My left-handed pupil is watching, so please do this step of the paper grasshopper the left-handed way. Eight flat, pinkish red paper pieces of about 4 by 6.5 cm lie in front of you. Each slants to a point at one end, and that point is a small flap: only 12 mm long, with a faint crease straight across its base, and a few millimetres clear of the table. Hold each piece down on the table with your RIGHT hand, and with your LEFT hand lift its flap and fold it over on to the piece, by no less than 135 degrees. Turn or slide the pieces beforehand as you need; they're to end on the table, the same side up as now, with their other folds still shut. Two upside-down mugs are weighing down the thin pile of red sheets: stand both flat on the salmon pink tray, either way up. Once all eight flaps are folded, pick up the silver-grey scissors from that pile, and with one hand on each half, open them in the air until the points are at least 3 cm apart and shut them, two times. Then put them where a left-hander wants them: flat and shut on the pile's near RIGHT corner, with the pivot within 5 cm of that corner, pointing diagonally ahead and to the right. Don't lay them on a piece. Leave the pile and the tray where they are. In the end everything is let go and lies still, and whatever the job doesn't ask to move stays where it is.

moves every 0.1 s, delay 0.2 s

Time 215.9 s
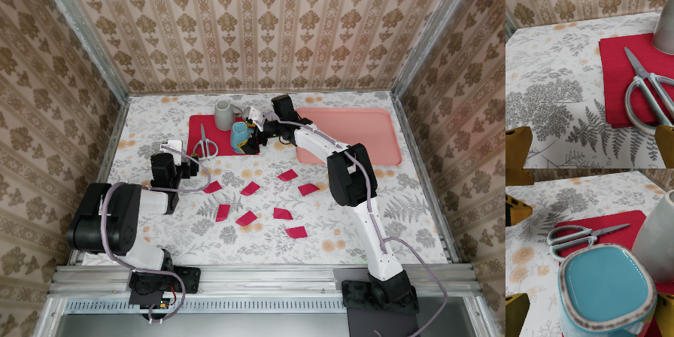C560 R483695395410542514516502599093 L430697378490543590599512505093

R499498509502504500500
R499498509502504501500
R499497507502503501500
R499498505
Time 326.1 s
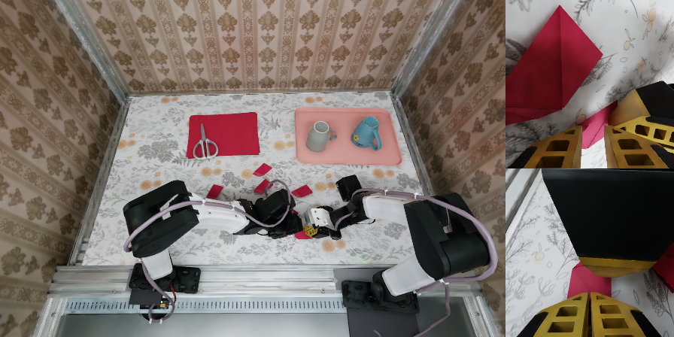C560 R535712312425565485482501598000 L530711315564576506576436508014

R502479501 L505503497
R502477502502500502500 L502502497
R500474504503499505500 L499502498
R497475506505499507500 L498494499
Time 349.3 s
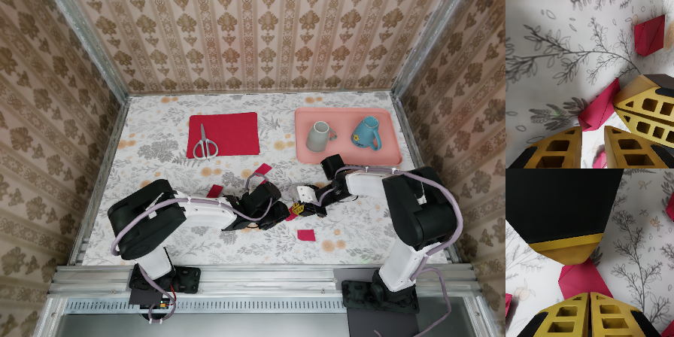C560 R527712330425564486481500598000 L521710326561576522571435527014

R501503499 L503497504
R501503499 L503497504
R501503499 L503497504
R501503499 L503497504
R501503499 L503497503
R501503499 L503497502
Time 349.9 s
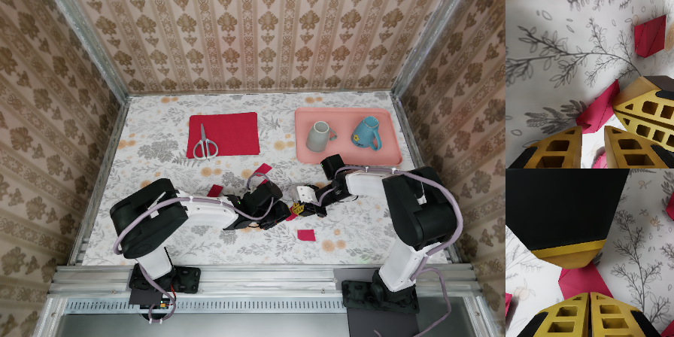C560 R527712330425565486481500598000 L521711326561577522572436527014

R501503499 L502497501
R501503499 L502497501
R501503499 L502497501
R501503499 L502497501
R501503499 L502497501
R501503499 L502497501
R501503499 L501498501
R501503499 L501498501
R501503499 L501498501
R501503499 L501498501
R501503499 L501498501
R501503499 L501498501
R501503499 L501498501
R501503499 L501498501
R501503499
R501503499
R501503499
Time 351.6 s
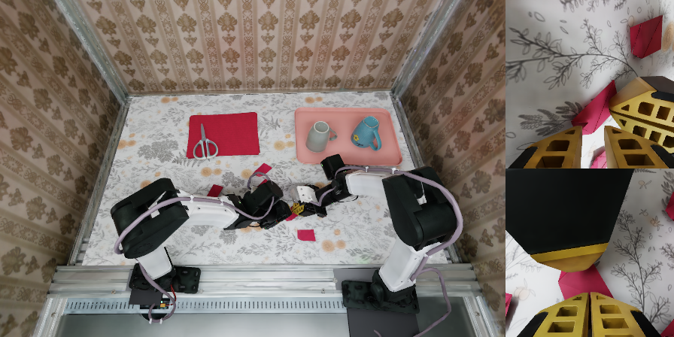C560 R527712330425565486481500598000 L522710327561576522571435527014

R501503499
R501503498 L501500501
R501504498 L501500502
R501504498 L502503502
R501503499 L502506502
R501503499 L501510502
R501502499 L500513502
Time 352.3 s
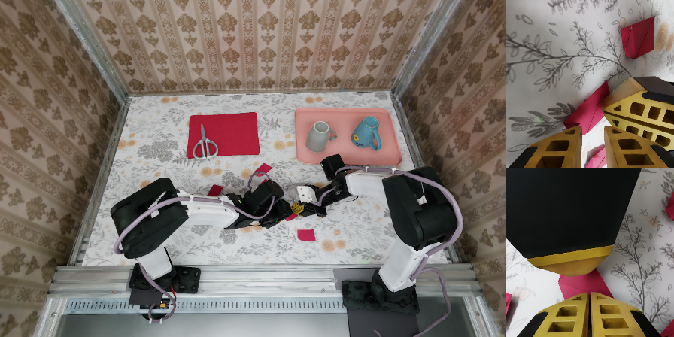C560 R527712330425565486481500598000 L523709327562575523570434526014

L499513501
R500501499 L499512501
L498511500498500502500
R500500500 L498510500498500502500
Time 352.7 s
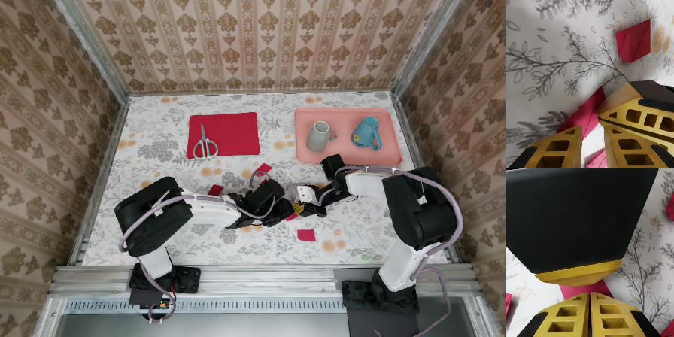C560 R527712330425565486481500598000 L525710329563574524569433525014

L497511499498500503500
R501499500 L497512498498500503500
R500495501 L497511497498500503500
R500491501 L496510497498501503500
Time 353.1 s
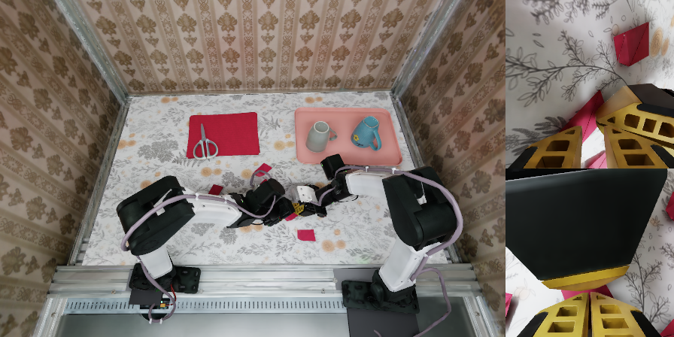C560 R527712330425565486481500598000 L525710329563574524569432525014

R501485502 L496510497498500503500
R503479503 L496509497498500503500
R503476503 L496508497497500503500
R502473504502499504500 L495507496497500503500
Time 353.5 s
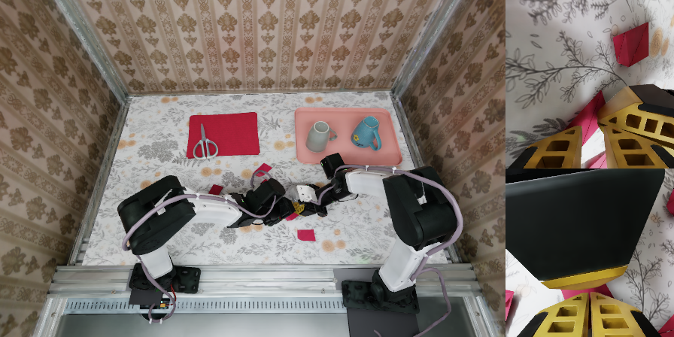C560 R528712330427567485481502598000 L525710330564573524569432525014

R499473505502499506500 L495500497497500503500
R495473505504499508500 L496494497497500504500
R491473506504499510500 L496493497497500504500
R489473507505499511500 L491492494498500503500
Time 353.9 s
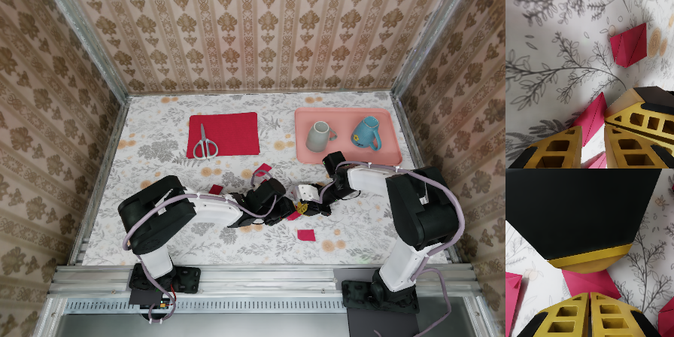C560 R531712330432571483482506598000 L526710330564573524569432525014

R489473507505500511500 L486493491498500503500
R488473508505500511500 L483492490498500502500
R488474507505500511500 L482492489
R489478506503500510500 L480497488498500503500
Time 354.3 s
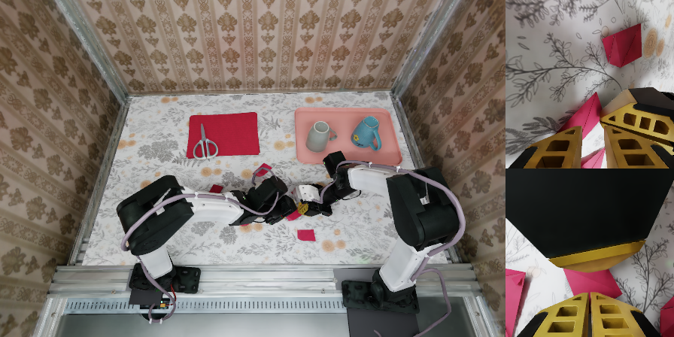C560 R532711330432572483481505598000 L526707330563574524569432525014

R490485502501500509500 L479501488497500504500
R493491501500500507500 L479502487497500505500
R495494500499500505500 L480502488497500504500
R497497500500500503500 L483502490497500504500
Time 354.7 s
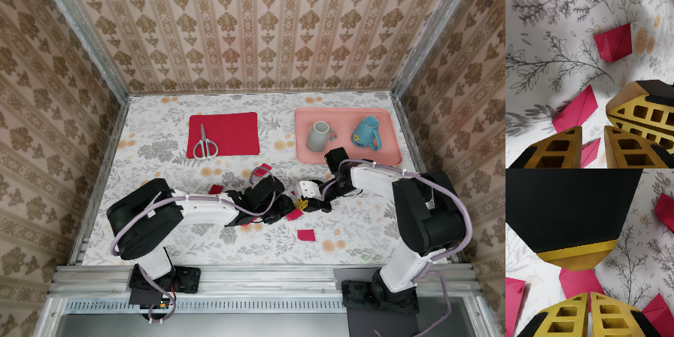C560 R530706331428568486481501598000 L525705329564573525568431525014

R498498501 L485503491497500504500
L486504491497500504500
L486504492497500503500
L487503492498500503500
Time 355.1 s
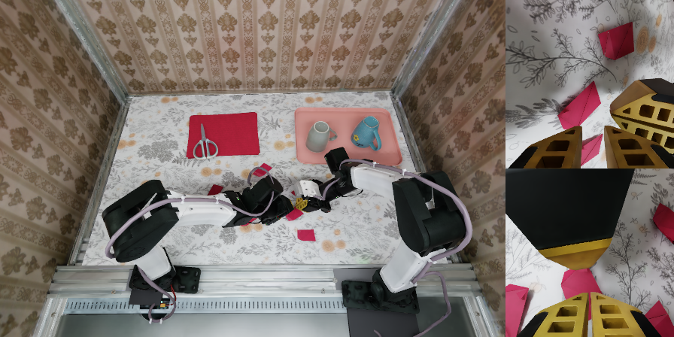C560 R529705331426565485481501598000 L523704328563573524569432525014

L489503493498500503500
L493502495
L496502497
L498502498
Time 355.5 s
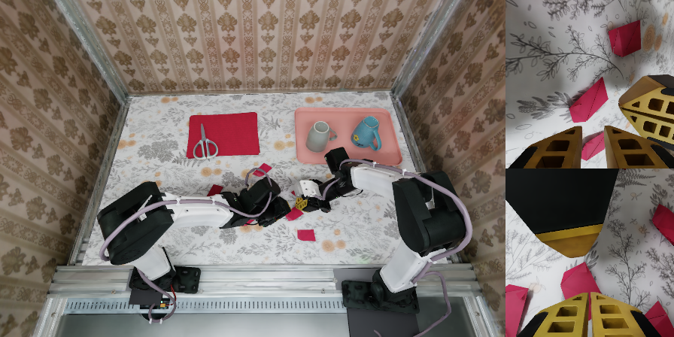C560 R529705331426565485481501598000 L521704327562575523570434526014

hold
hold
hold
hold
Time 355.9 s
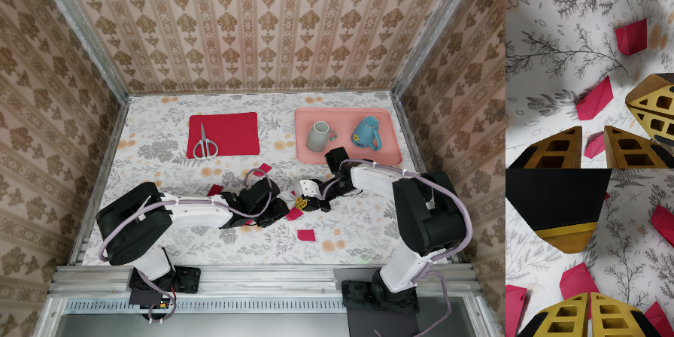C560 R529705331426565485481500598000 L520705326561576523571435526014

R506496510 L502493512
R511491519 L503487525500501499500
R517493529 L506486539
R521504527496498499500 L511487547501503498500
R518516513492497498500 L511497535501505500500
R517519506490496498500 L507512523499506502500
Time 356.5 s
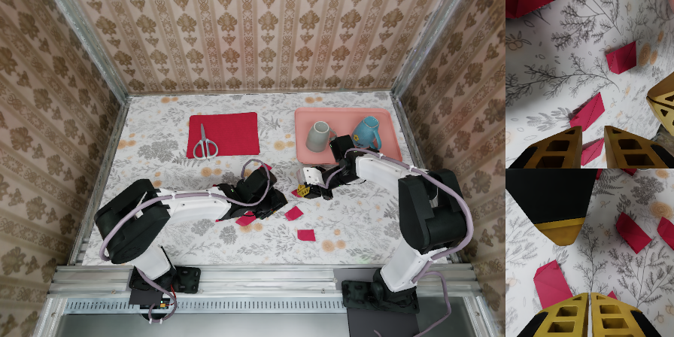C560 R531699342424565493484492598000 L519701335562575524569434529014

R515516504491496499500 L505518513498506503500
R514513507492496499500 L507516514499505502500
R513514503492497499500 L508512514500504501500
R508518495492497499500 L511510512501503500500
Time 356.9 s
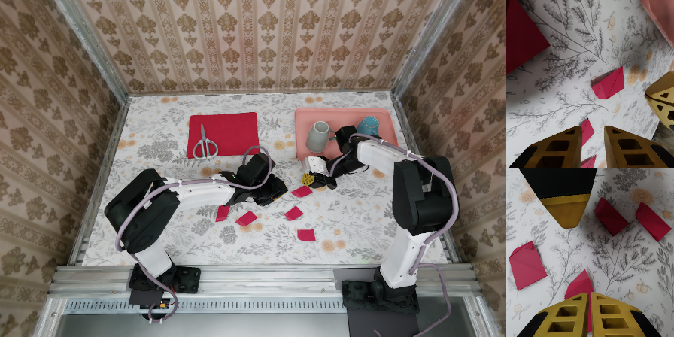C560 R535700351425566492483493598000 L519702342562575523570434528014

R504521488492497499500 L513512510
R502523487491497499500 L514512509
R502523487491498499500 L515510509501502498500
R502523487492498499500 L516505510502502497500
